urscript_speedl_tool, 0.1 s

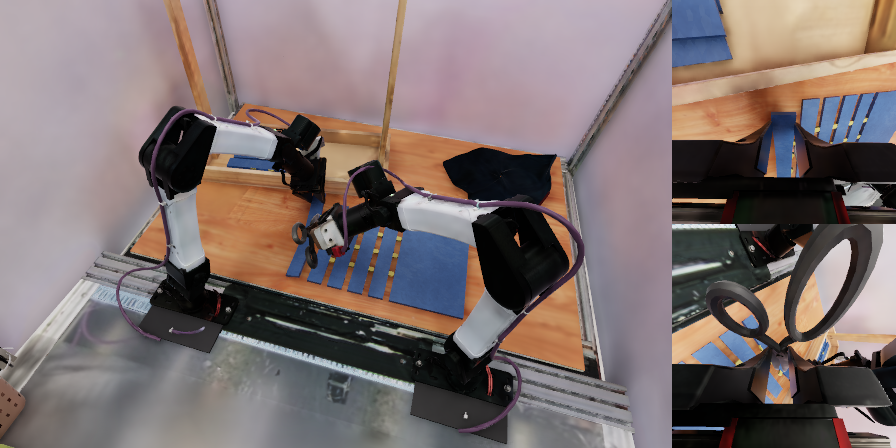R -54 675 530, -88 48 -6, -43 -71 56, 26. L -53 766 731, 38 86 34, 92 -30 -26, 36. Camera 810, 0 77 64, 100 0 0

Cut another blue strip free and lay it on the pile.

speedl(in_tool([-0.001, -0.007, 0.002, 0.00, 0.00, 0.00]), a=5) # right
rq_move(255) # right
speedl(in_tool([0.000, 0.000, 0.000, 0.01, -0.03, 0.02]), a=5) # left
rq_move(199) # left
